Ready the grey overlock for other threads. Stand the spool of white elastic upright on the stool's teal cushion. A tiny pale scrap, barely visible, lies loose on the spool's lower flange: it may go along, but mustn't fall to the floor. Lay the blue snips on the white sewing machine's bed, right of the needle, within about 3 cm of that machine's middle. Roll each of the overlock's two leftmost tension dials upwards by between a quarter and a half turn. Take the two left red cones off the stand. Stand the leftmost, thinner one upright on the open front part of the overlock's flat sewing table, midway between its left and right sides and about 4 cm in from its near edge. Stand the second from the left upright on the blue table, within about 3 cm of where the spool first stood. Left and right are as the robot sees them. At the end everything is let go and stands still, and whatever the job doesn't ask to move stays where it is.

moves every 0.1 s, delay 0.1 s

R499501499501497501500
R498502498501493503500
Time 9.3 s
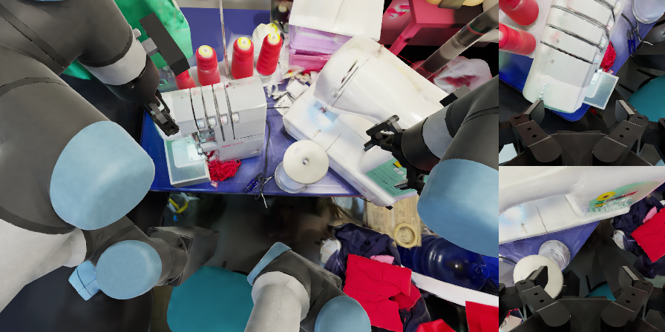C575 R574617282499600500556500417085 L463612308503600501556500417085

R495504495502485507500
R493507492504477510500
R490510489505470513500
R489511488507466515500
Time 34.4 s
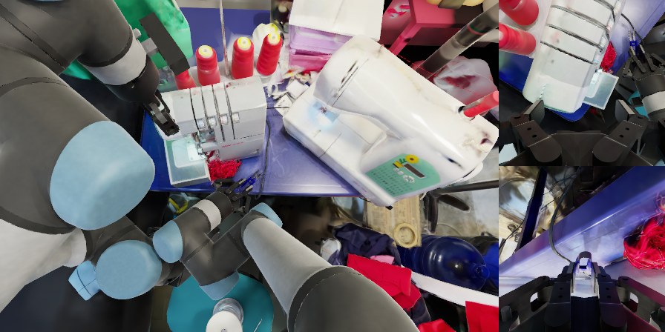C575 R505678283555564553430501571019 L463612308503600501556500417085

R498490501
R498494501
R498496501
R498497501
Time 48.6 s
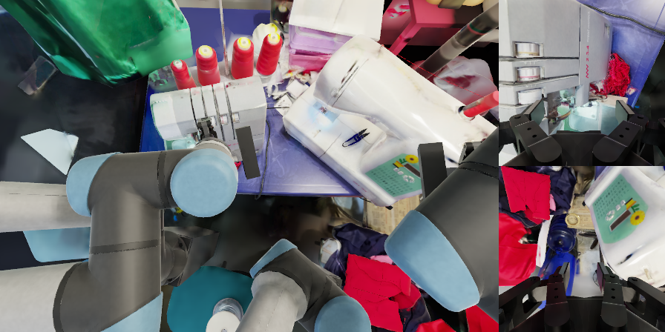C575 R601603266550587497507500600034 L485636297489589544521545413085

L487516505
L491507509
L494500510
L496493509
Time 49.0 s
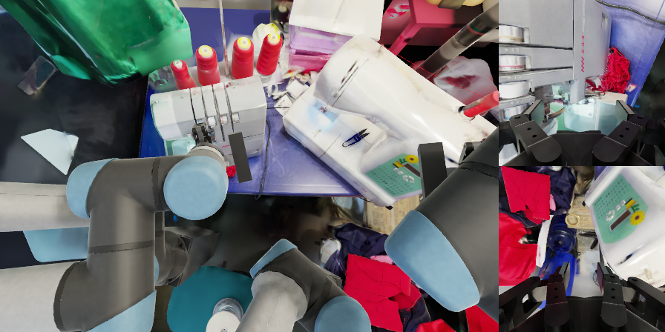C575 R601603266550587497507500600034 L482640297489589544521545413085

L497488507
L498484506
L498482506
L498481504
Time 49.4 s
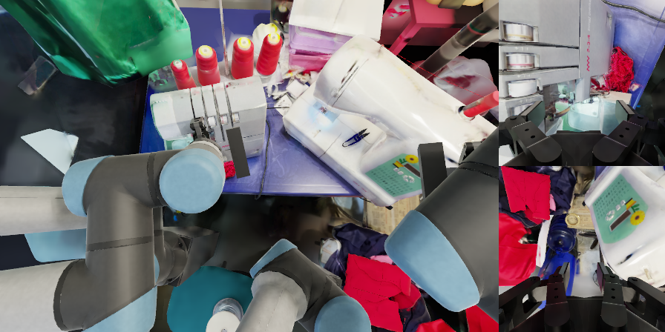C575 R601603266550587497507500600034 L481637299489589544521545413085

L499480503
L500483497
L501486491
L502498488
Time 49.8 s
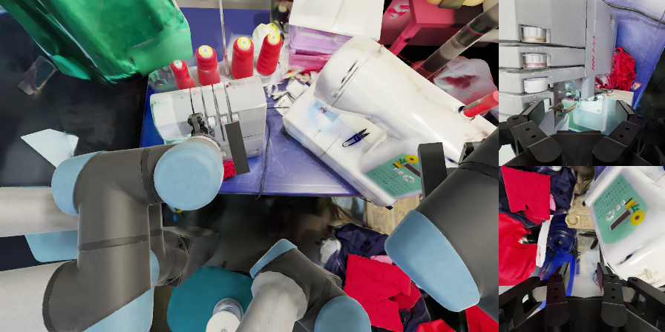C575 R601603266550587497507500600034 L481634299489589544521545413085

L503509485
L502519489
L501526492
L499522501
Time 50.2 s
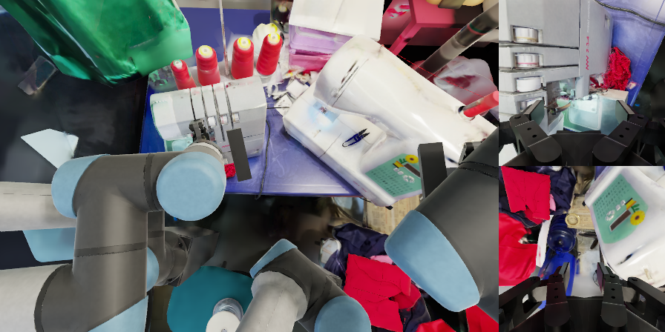C575 R601603266550587497507500600034 L482636296489589544521546413085

L498516508
L497507510
L497500511
L497493509
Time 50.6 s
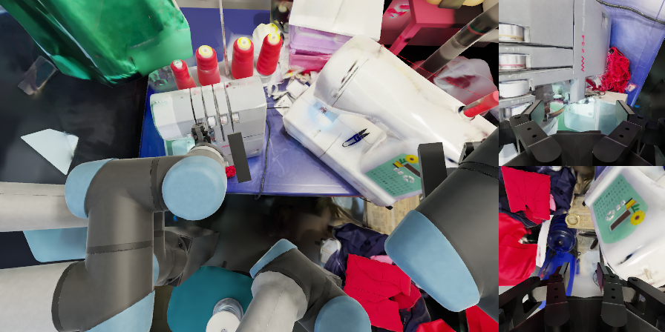C575 R601603266550587497507500600034 L482640297490589544521545413085

L497488507
L498484506
L498482506
L498481504
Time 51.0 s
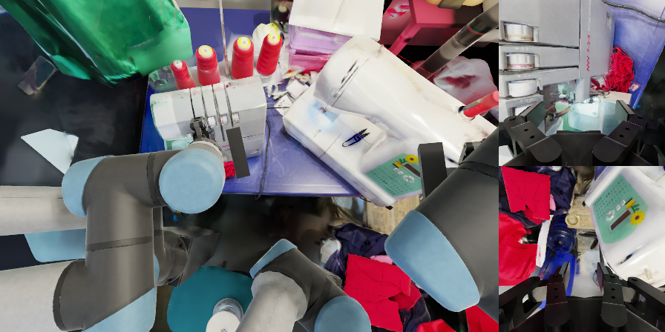C575 R601603266550587497507500600034 L481638299490589544521545413085

L498481503
L500483497
L501486492
L498488485
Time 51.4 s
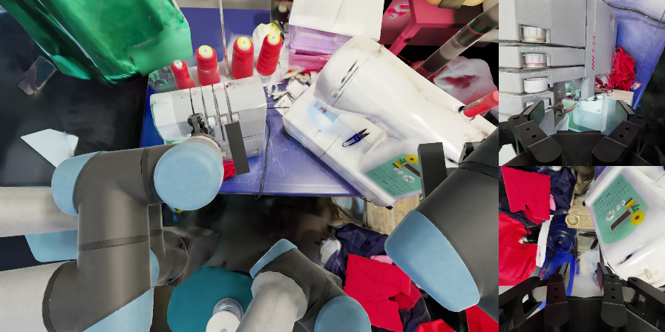C575 R601603266550587497507500600034 L481634299489589544521545413085

L494488481
L493490482
L493492486
L495494491
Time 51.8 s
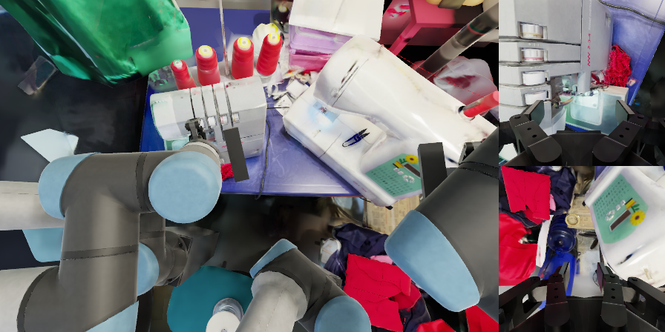C575 R601603266550587497507500600034 L480632295489589544521546413085

L497496495
L498497497
L499497498
L499498499
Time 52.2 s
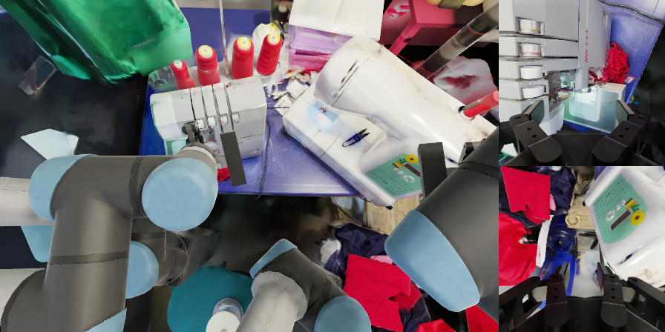C575 R601603266550587497507500600034 L479631294489589544521546414085

hold
hold
hold
hold
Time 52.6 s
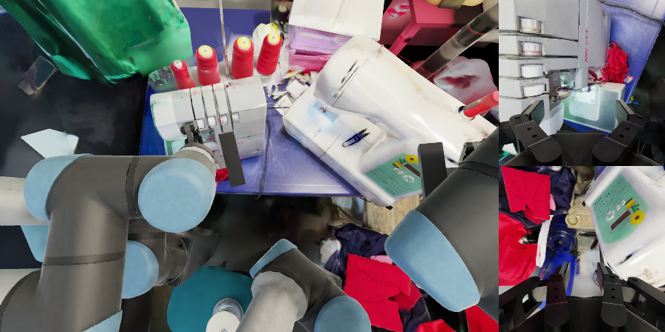C575 R601603266550587497507500600034 L479630293489589544521545413085

hold
L500497502499502501463
L500493504499505502463
L500484509497512505463
L500477513496517507490
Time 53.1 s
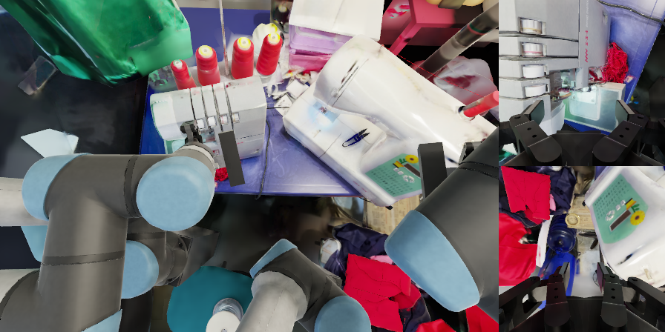C575 R601603266550587497507500600034 L479629294490589544519545413072

L499472518494523509475
L498469521493526510489
L497469523493528511500
L496471525493530512500
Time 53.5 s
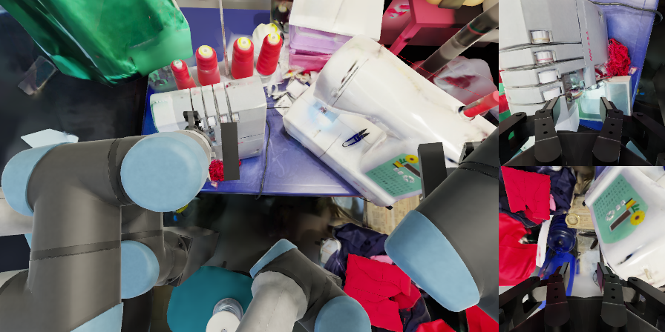C575 R601603266550587497507500600034 L479623297491591541501542409048

L495474527493531512500
L494477528493531512500
L493481530493531512500
L492483531493532512500
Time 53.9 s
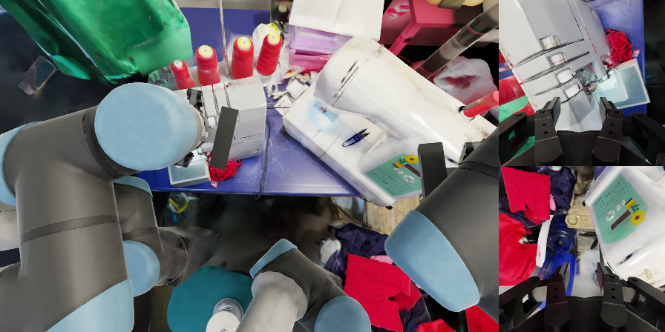C575 R601603266550587497507500600034 L478617303492592538474535410048

L492486532493532512500
L491488533493533512500
L490491534493533511500
L489493534493534511500
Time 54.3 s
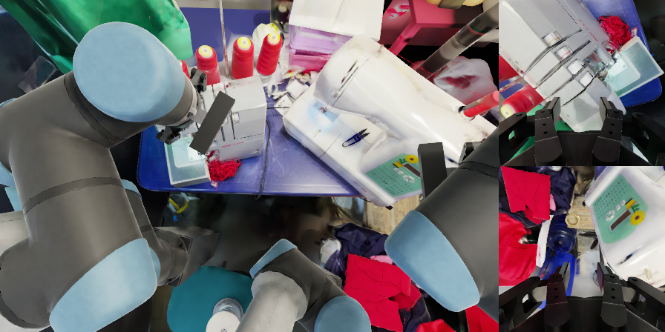C575 R601603266550587497507500600034 L476613311493594534448526419048

L489495535493534510500
L488496536494535510500
L487498537494535509500
L487499538494536509500
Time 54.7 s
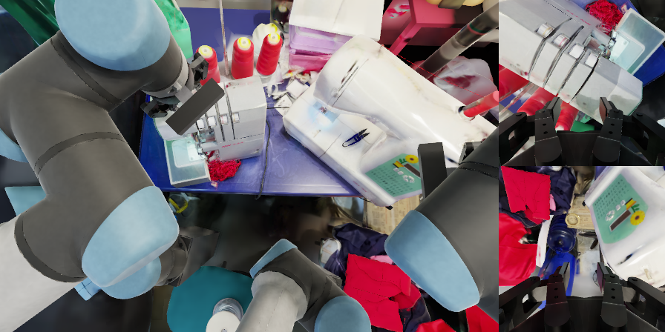C575 R601603266550587497507500600034 L473611320494595530422515439048

L486501538494537508500
L486502539495537508500
L485503539495538507500
L485503540496538506500
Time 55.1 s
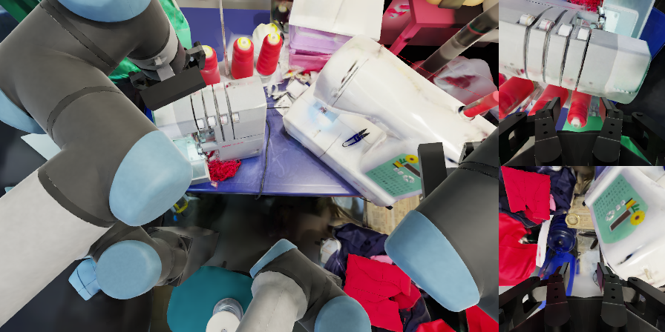C575 R601603266550587497507500600034 L469611329497596527407507465048

L484504540497538506500
L484504539497538505500
L487504533498532504500
L489504527499526503500
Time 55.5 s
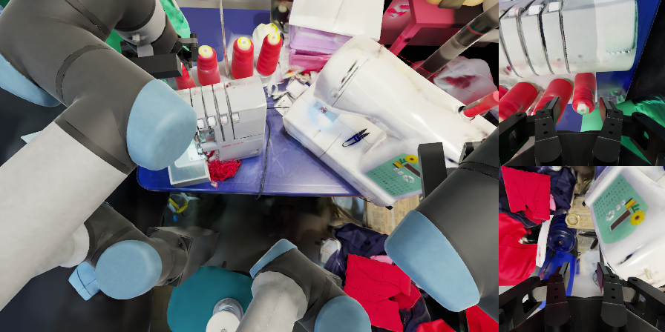C575 R601603266550587497507500600034 L466612338501597525400502496048

L493503518499517502500
L495502511499510501500
L497502506500505501500
L498501503
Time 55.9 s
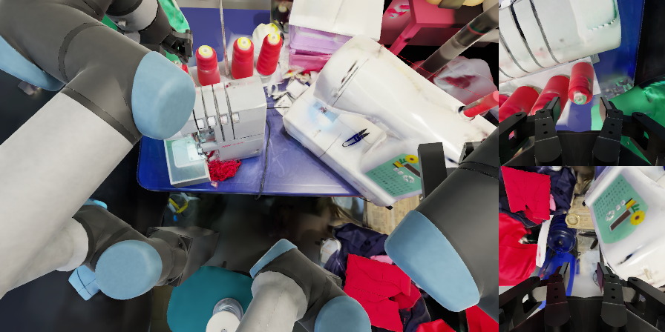C575 R601603266550587497507500600034 L464612342503597524400500509048

L499501502
L499501502
L499502501
hold
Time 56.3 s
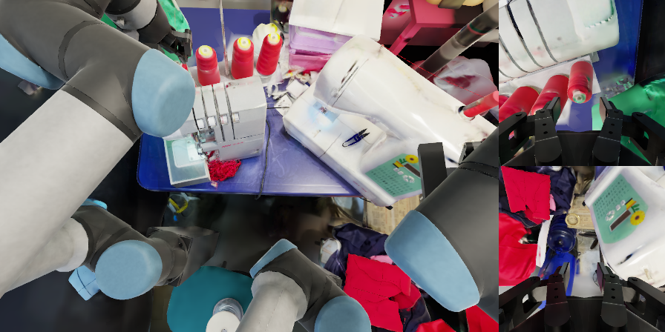C575 R601603266550587497507500600034 L464612343503597524401500511048

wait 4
L500506501
L500511502
L500520504
L500527505
L501532507
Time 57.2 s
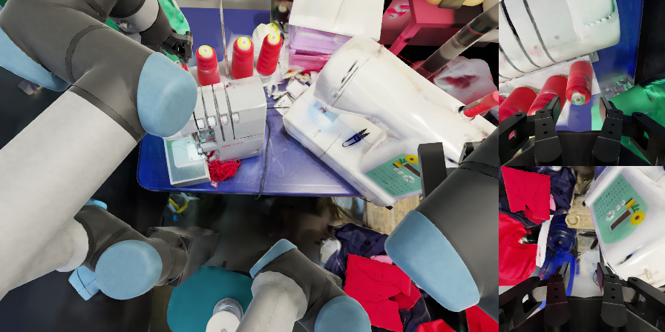C575 R601603266550587497507500600034 L464615343502597524401500511048

L501535507
L501532507
L501529506
L501523505
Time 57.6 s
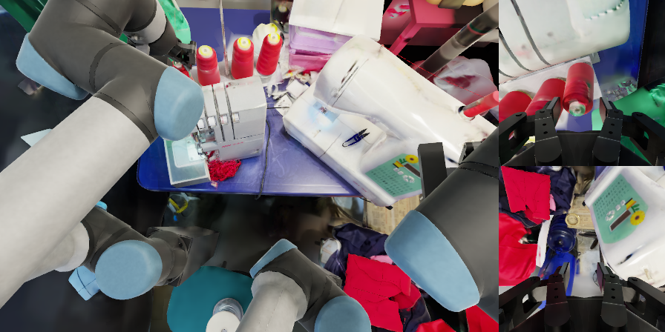C575 R601603266550587497507500600034 L464622345502597524401500511048

L501519504
L501512503
L500508502
L500504501
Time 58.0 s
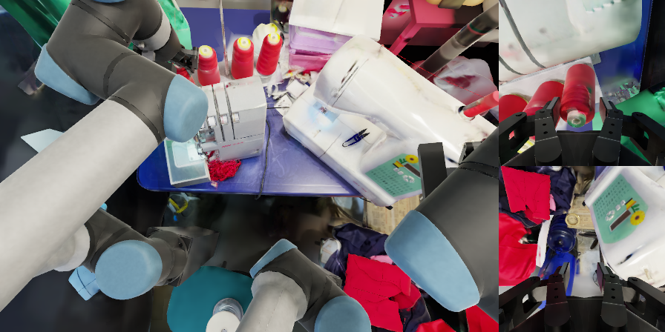C575 R601603266550587497507500600034 L464627346502597524401500511048

L500502500
hold
hold
hold
L501500500499500500460
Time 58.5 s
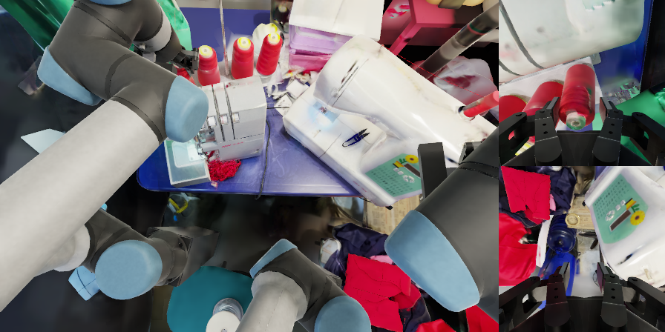C575 R601603266550587497507500600034 L464628346502597524401500511048

L501500500499500500460
L500500500500500500460
hold
L500499500500500500463
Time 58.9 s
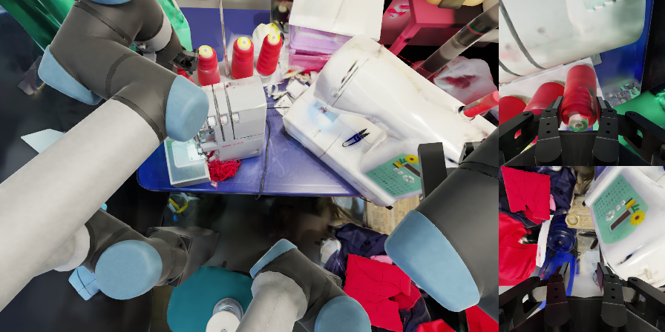C575 R601603266550587497507500600034 L464628346502597524401500511038

L500499500500500500463
L500499500500500500463
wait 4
L500495500
L500492500
L500478500
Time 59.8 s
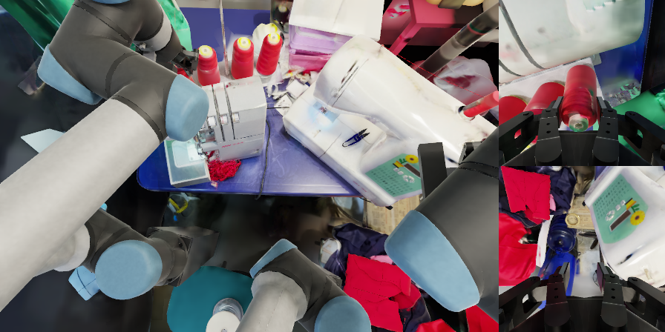C575 R601603266550587497507500600034 L464628346502597523401500511038

L500464500
L500445500
L500429499
L500420499
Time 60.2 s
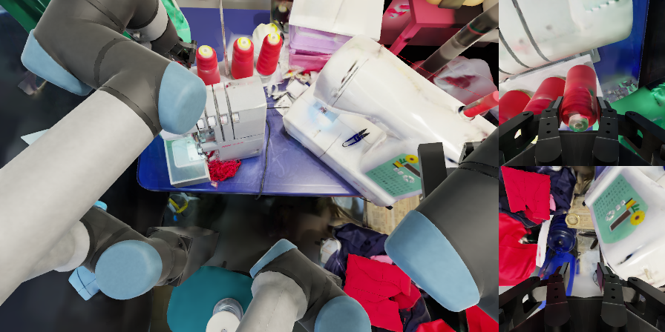C575 R601603266550587497507500600034 L464618346502597523401500511038

L500415498
L500426498
L500439498
L500459498
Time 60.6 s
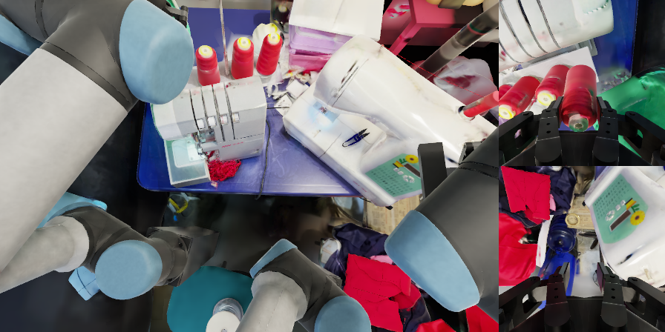C575 R601603266550587497507500600034 L464600346502597523401500511038

L500475498
L500487499
L500493499
L501497499
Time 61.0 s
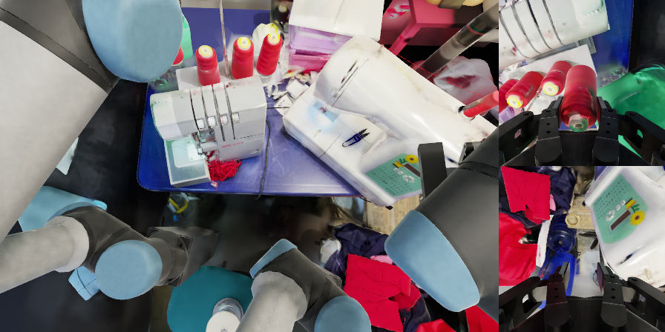C575 R601603266550587497507500600034 L464594346502597523401500511038

hold
hold
L501502500
L500502500
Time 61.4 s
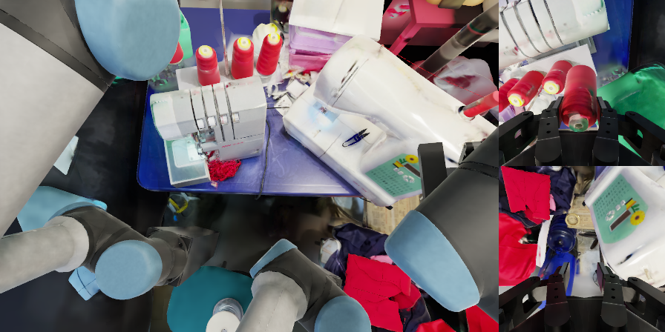C575 R601603266550587497507500600034 L464593346502597524401500511038

L500502500
L500502500
L500502500
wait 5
L500498492500499500490
L500495483500497500490
L499492461500494499490
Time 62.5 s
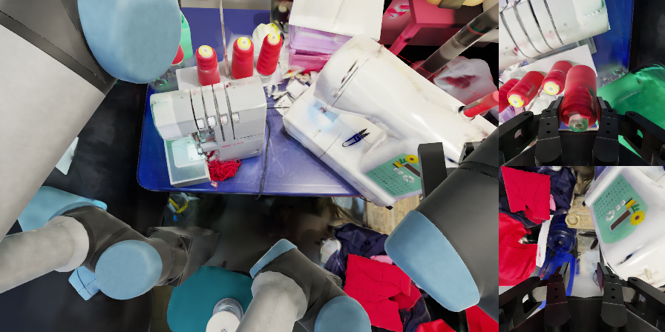C575 R601603266550587497507500600034 L464593345502597524401500510038

L499489441499491499490
L498490422499488499490
L498492410499486499490
L497496403499485499490
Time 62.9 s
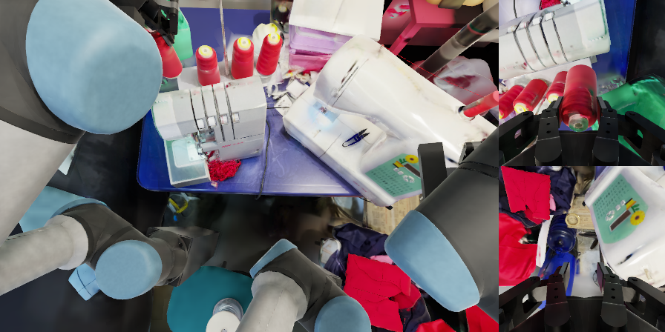C575 R601603266550587497507500600034 L465591330501597524400501503038

L497499400499485499490
L497514405499485499490
L496527411499486499490
L496551431499489499490
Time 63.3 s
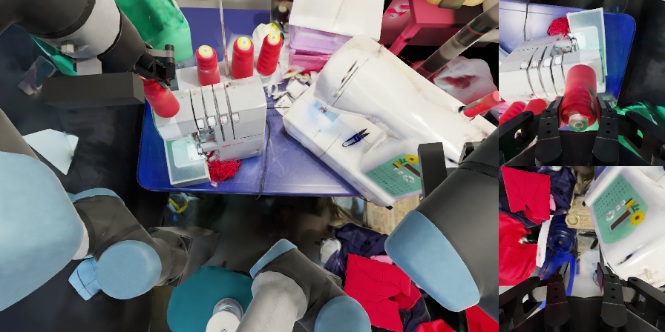C575 R601603266550587497507500600034 L465591309500597523400502491037

L496571449499492500490
L497586469499495500490
L498596483499497500490
L499600491
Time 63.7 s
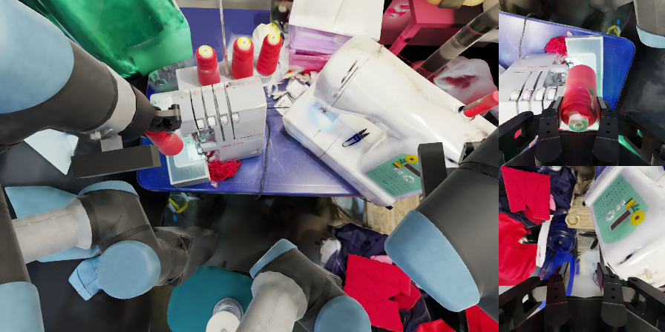C575 R601603266550587497507500600034 L464605295499598522401502484037

L499602496
L499584498
L499566499
L499545499
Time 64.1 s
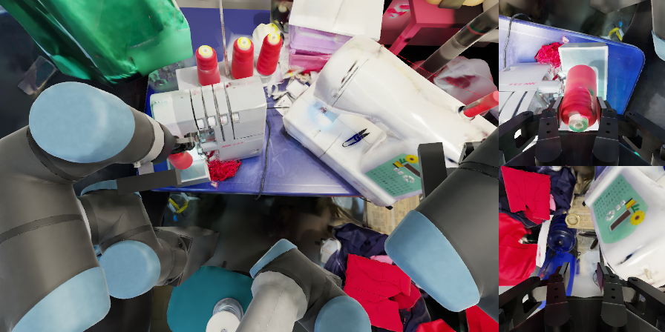C575 R601603266550587497507500600034 L464631294498598522401502483037

L500529499
L500517499
L500509500
L500504500
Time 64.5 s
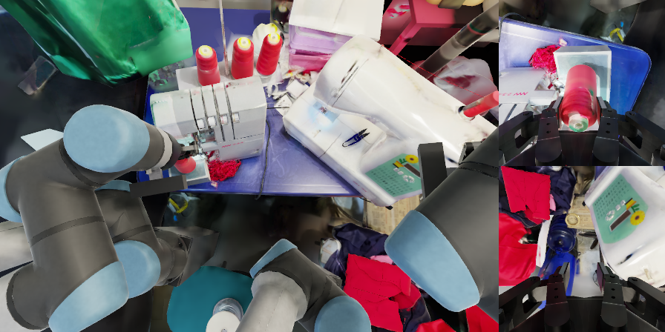C575 R601603266550587497507500600034 L464637294498598522401502483037

hold
hold
hold
L500501500500500500514
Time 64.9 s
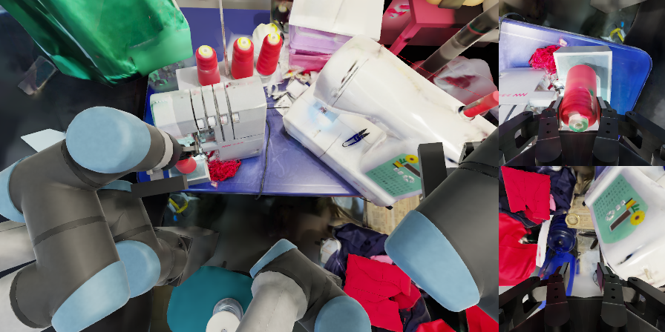C575 R601603266550587497507500600034 L464638294499598522401502483037

L500501500500500500513
L500500500500500500513
L500500500500500500513
L500500500500500500511
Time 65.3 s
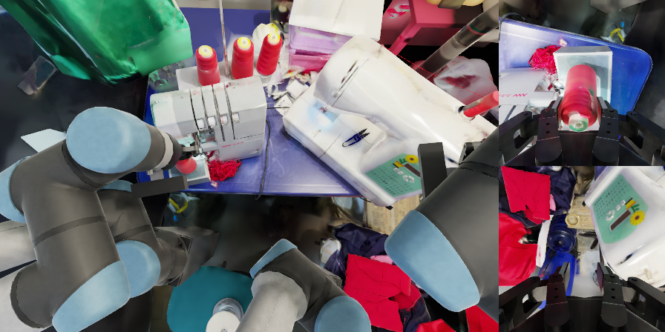C575 R601603266550587497507500600034 L464638294499598522401502483045

hold
hold
hold
hold
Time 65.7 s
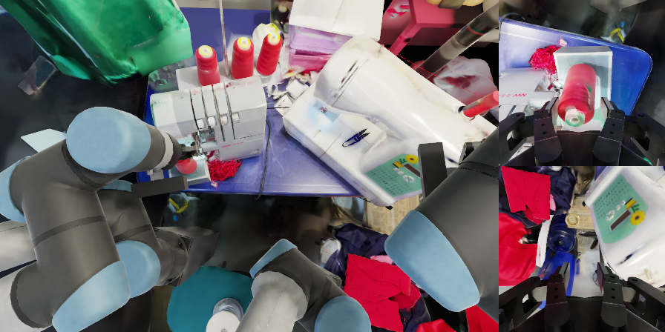C575 R601603266550587497507500600034 L464638294499598522401503483050

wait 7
L500494498500500500509
L500488497500500500509
L502471496500501500509
L504455496500502500509
L512441511500508498500
